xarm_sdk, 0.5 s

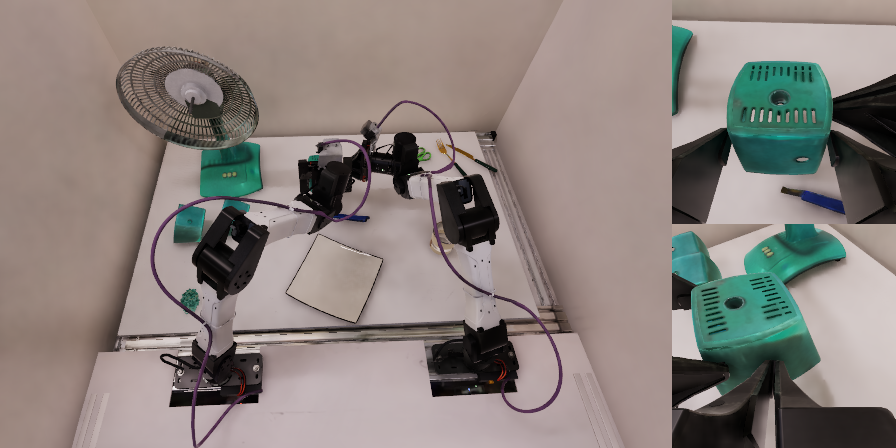R 521 -13 141, 31 95 -6, 93 -32 -17, 0. L 479 41 162, 96 6 -27, 6 -100 -3, 78. Camera -210 42 964, 55 -3 -84, -5 -100 0
right.set_servo_cartesian([521.5, -12.9, 141.0, -110.7, -79.5, 2.1])
right.set_gripper_position(0)
left.set_servo_cartesian([479.5, 40.6, 161.7, -173.5, -74.3, -2.9])
left.set_gripper_position(801)

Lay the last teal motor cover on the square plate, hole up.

right.set_servo_cartesian([463.0, 9.3, 155.7, -115.9, -80.3, 6.7])
left.set_servo_cartesian([422.3, 49.1, 179.3, -177.3, -60.0, 3.9])
left.set_gripper_position(564)
